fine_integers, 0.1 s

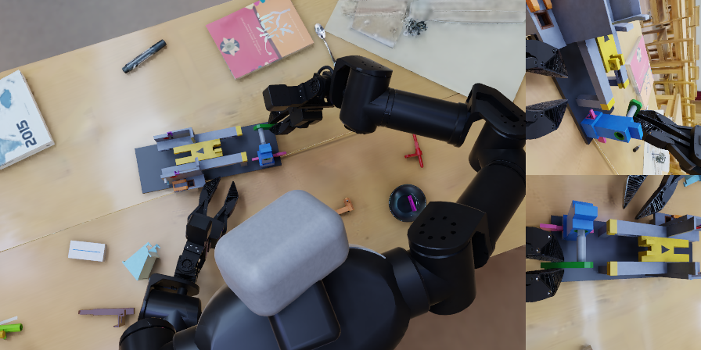R 402 -116 78, 8 49 -87, 99 -16 0, 8. L 316 38 42, 69 -59 -42, -65 -76 0, 28. Camera 96 24 1403, 15 -6 -99, -35 -94 0
40180,-11633,7784,-20946,-17879,-5499,794,31607,3815,4223,22249,-8165,14299,2788

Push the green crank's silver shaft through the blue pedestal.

39961,-11627,7808,-20965,-17871,-5509,0,31602,3815,4223,22247,-8162,14279,3014
